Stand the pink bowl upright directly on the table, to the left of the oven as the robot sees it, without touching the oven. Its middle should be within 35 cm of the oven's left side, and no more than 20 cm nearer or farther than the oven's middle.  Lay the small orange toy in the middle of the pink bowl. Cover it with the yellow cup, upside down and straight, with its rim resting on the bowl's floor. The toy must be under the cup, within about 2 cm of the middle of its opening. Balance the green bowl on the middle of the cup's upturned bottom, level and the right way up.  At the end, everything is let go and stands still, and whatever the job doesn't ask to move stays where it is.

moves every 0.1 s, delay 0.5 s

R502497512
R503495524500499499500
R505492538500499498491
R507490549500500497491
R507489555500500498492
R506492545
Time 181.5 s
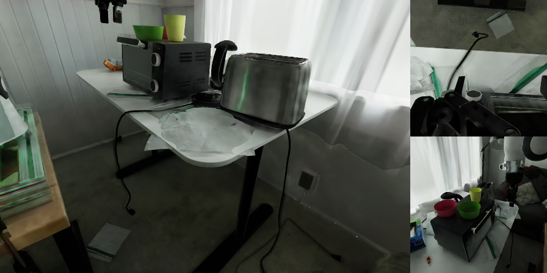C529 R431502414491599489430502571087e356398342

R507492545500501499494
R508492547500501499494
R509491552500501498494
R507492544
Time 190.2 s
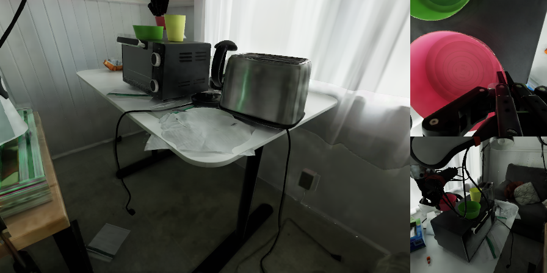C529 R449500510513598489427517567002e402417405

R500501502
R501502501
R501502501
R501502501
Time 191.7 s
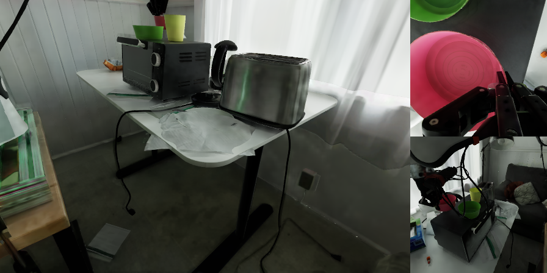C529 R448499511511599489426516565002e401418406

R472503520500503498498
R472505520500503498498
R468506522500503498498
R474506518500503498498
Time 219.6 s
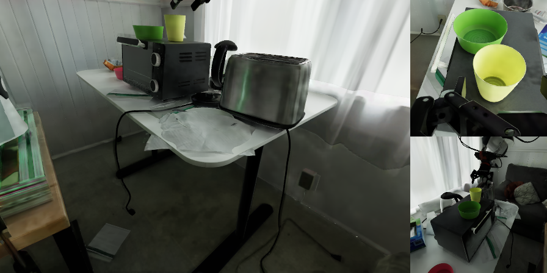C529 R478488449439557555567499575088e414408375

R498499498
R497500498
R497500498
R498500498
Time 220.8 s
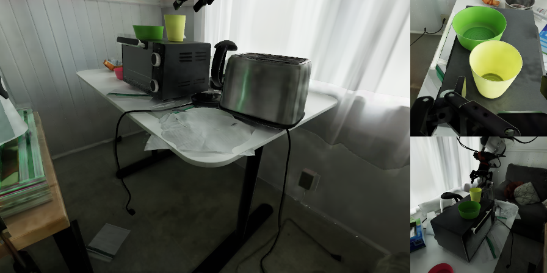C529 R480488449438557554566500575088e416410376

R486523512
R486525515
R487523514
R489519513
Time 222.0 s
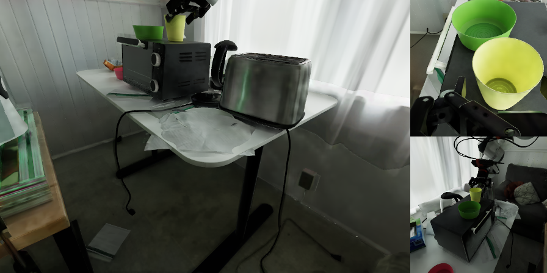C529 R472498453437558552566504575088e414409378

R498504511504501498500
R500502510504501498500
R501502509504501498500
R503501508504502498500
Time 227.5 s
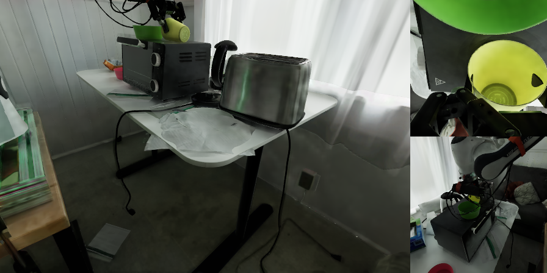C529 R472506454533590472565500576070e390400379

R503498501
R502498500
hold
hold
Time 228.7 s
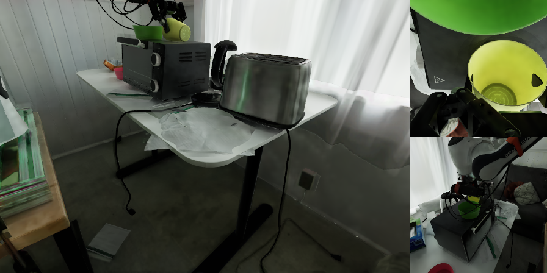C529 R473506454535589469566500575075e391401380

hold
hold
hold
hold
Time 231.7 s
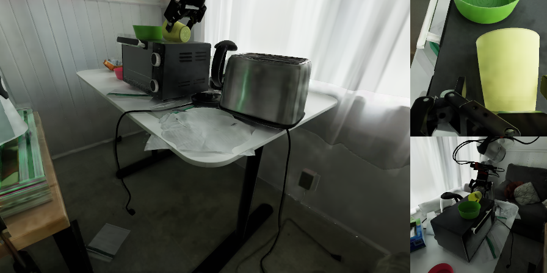C529 R474506451450574545565498576087e407405376

R507505497499502503500
R507505497498502502460
R506504498498502502460
R506505498498502502460
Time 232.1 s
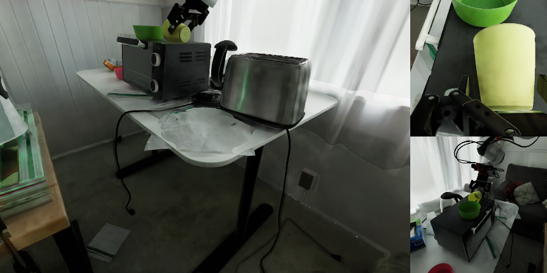C529 R474506452446569548565498576079e411407377

R505505498498502502460
R504504498498502501460
R503505499498502501460
R503505499498502501460
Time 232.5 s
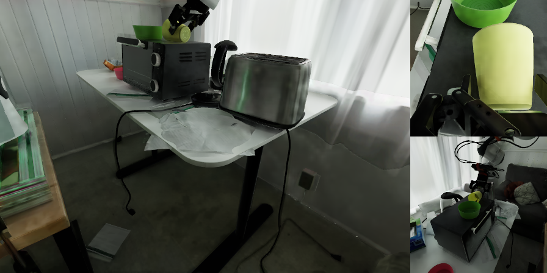C529 R475506452445568549565498576067e412408377

R502505499
R502505499
R501505499
R501505499
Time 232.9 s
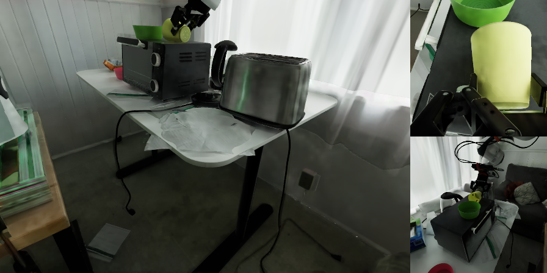C529 R476506452445568549565499576062e413408377

R501504499
R501504499
R501504499
R501504499
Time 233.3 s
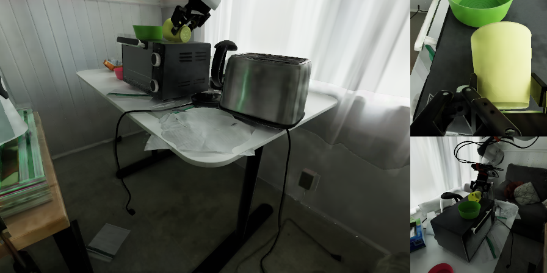C529 R476506452445567549566500575062e413408378

R501504499
R501504499
R501504499
R501504499
R501493499497500496490
R501483499495499494490
R501461498493498488490
R499441498491496484490
R492426503490494479490
R485420506490493476490
R474435514491493477490
R466453520492494478490
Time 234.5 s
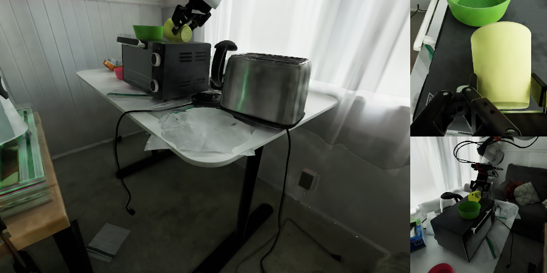C529 R477505452446570547566501575062e411407377

R463470522493494480490
R460484523493494482490
R459491522493494482490
R458492522494495482490
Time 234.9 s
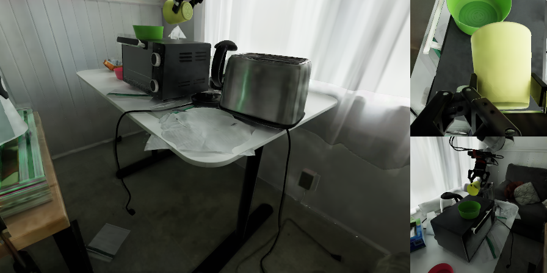C529 R476484454458583537561496579062e402402374

R468493514496496486490
R467493514496496486490
R467493514496496486490
R463494519496495484490
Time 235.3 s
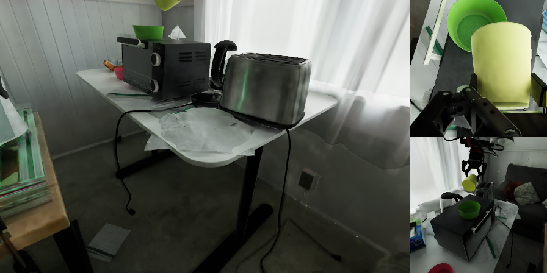C529 R467477464470591529555492583061e393399371

R469494515497496487490
R467495516497496486490
R467495517497495486490
R464496520496495484490
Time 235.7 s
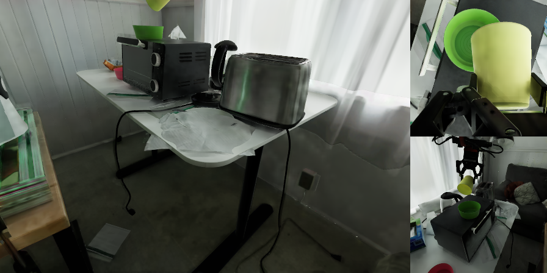C529 R458476471480595523551490586061e388397370

R470495515497496487490
R468496517497495487490
R468497518497495486490
R466498522496494484490
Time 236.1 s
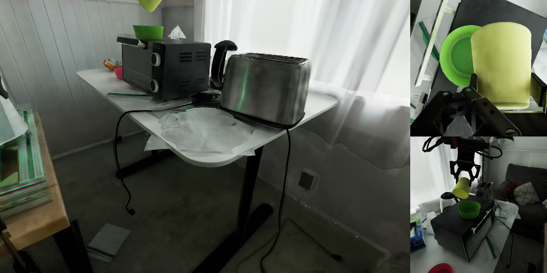C529 R449476478489598518547489588061e385397370

R472498518498495487490
R471501522498495486490
R472504524497494485490
R469506528496493484490
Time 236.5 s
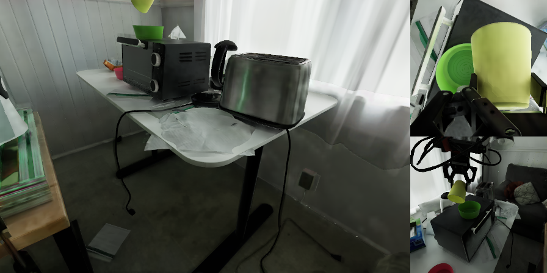C529 R440476485498599513542489590061e383397371

R474503524498494487490
R473504527498494487490
R474506528497494486490
R470509532496493484490
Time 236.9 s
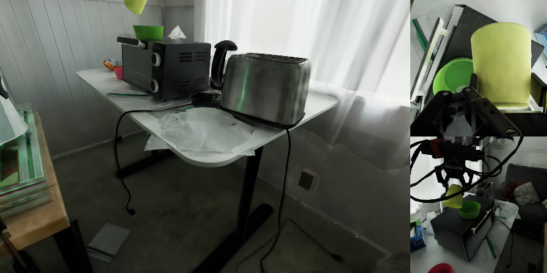C529 R432477491509599509538488592061e381397374

R474506526497494488490
R474510525496493488490
R476512524496493486490
R474516525495493484490
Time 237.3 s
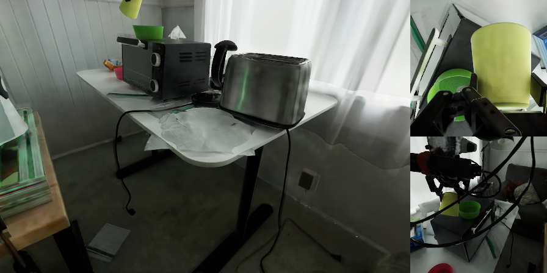C529 R424481497520598505533488594061e382398378

R476511521496494488490
R476516520496494488490
R480519520496494487490
R479524520495493485490
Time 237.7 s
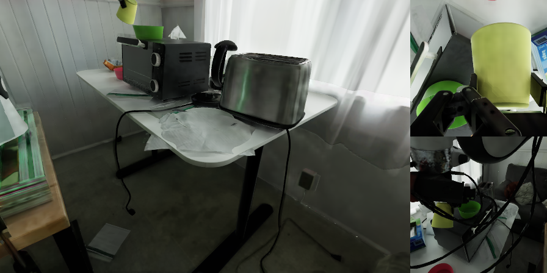C529 R417486504531595503527488596061e382401385

R481518517496494488490
R481521517496493489490
R483523516496493488490
R483527517496493486490
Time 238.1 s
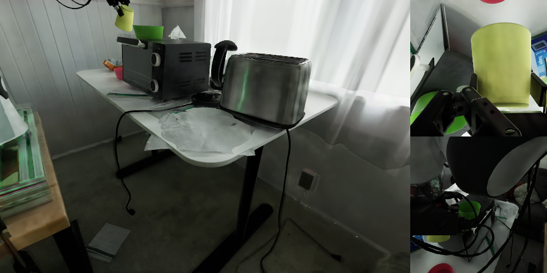C529 R411494509542591499522490597061e383404393

R485519514497494489490
R484522515497494489490
R485523516497493488490
R484527518496492486490
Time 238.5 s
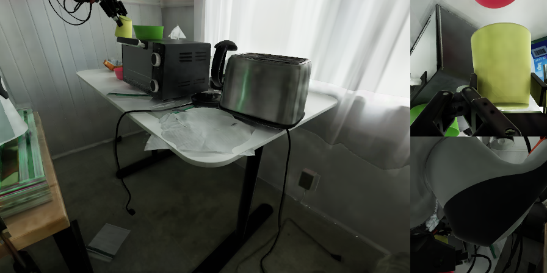C529 R407504513551586497518493598061e383409401

R485519516497493489490
R485520515497494489490
R488518515498494490490
R490516514498494490490
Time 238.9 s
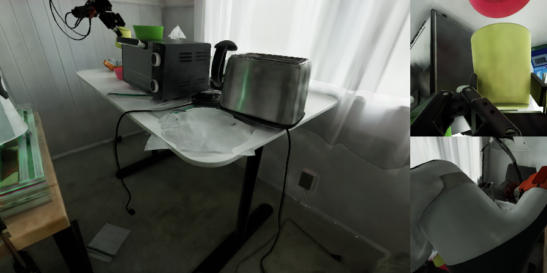C529 R404515515559580495514496599061e381415409

R490514513498494490490
R490510512498494491490
R490505511499494493490
R491501510499494494490
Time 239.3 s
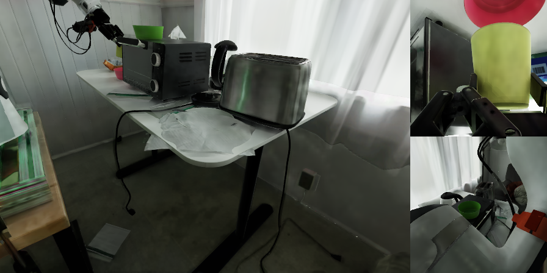C529 R401525518567574494510499599061e379422416

R493498509499495494490
R493497509499495495490
R493497508500495495490
R492497508500495495490
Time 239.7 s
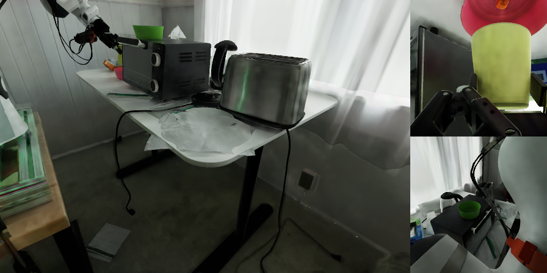C529 R400533519572569493508501600061e377427421

R492497508500495495490
R492494508500495496490
R492491508500495496490
R492488507500495497490
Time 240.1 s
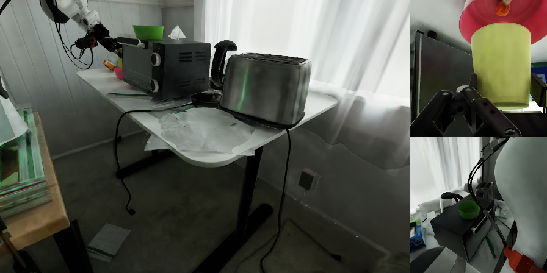C529 R400537519574567493507502600061e376430423

R492487507500496497490
R492487507501496497490
R492487507501496498490
R493489505500496498490
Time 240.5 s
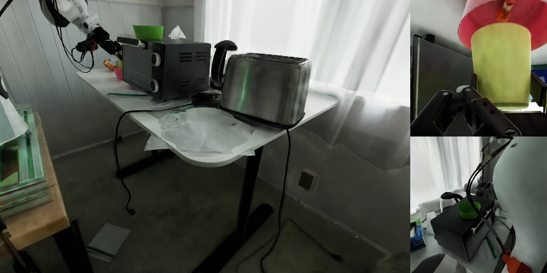C529 R400539519575565493506503600061e375432424

R496492502500497499490
R499494500
R502495499
R503497498
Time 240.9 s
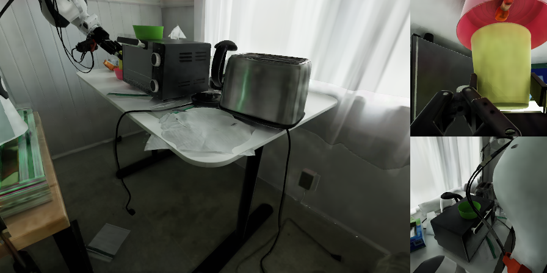C529 R399538521576565495505502600061e375432425

R502498498
R500500497
R499501497
R499502497
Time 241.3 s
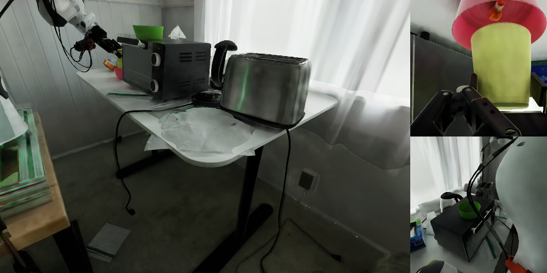C529 R398536522577564497503501600061e373432424

R499502498
hold
hold
hold
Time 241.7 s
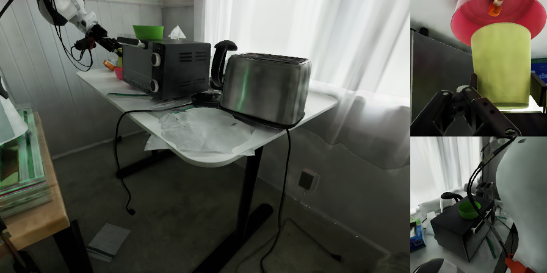C529 R398535522577563497503502600061e373431424

hold
hold
hold
hold
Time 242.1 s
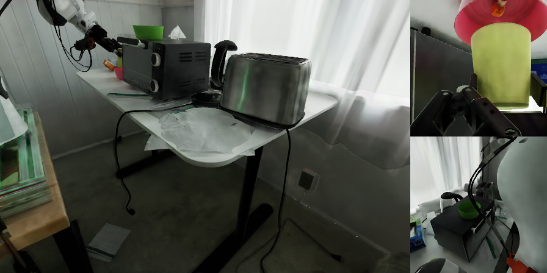C529 R398535521577563496503502600061e373431424

hold
hold
R500510500
R500520500
R500519500
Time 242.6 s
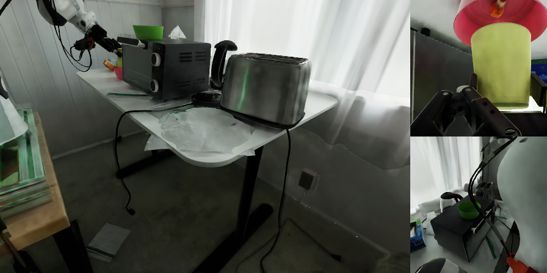C529 R398536521577564497502502600061e374431424

R500523501
R500524502
R500524503502501498490
R501521504502502498490
R501518505502501497490
R501515507502501497490
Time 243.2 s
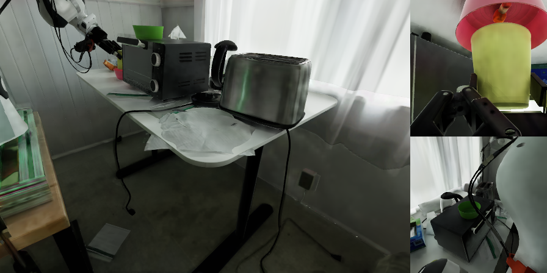C529 R398539520576564497501503600061e374432424

R501514508503501497490
R500512509503501498490
R500512509503501498490
R500512510503501497490
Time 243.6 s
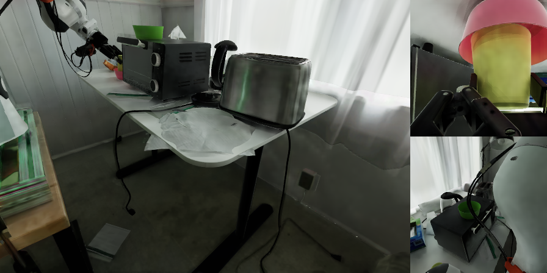C529 R398545519576565496502504600061e374434426

R500510510503501497490
R500508510503501497490
R500506510503501497490
R500505510503501497490
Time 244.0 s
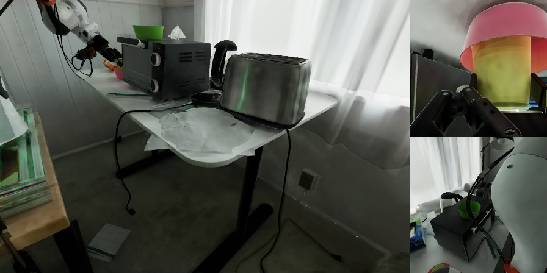C529 R398547519576565496502504600061e374435426

R500504510503501497490
R500504510503501497490
R499504509502501498490
R499504506
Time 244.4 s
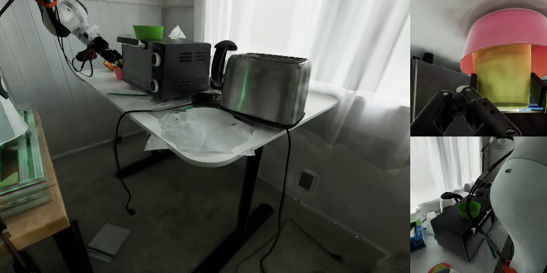C529 R398549519576565496502504600061e374436427

R500502503
R501499501
R501497499
R501497498
